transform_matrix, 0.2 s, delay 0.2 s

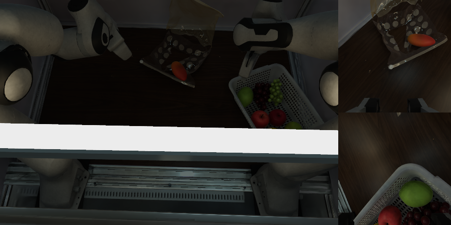R 359 -278 207, -34 6 -94, 85 -42 -33, 74. L 445 207 236, 22 -30 -93, -81 -59 0, 27. Camera -298 19 1150, 45 -1 -89, 3 -100 2
right matrix: 0.412 0.847 -0.336 0.359 0.907 -0.418 0.060 -0.278 -0.090 -0.330 -0.940 0.207; gripper: 0.074
left matrix: 0.547 -0.809 0.215 0.445 -0.750 -0.588 -0.304 0.207 0.372 0.005 -0.928 0.236; gripper: 0.027

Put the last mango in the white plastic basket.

right matrix: 0.698 0.637 -0.327 0.376 0.692 -0.718 0.077 -0.240 -0.186 -0.280 -0.942 0.221; gripper: 0.076
left gripper: 0.028
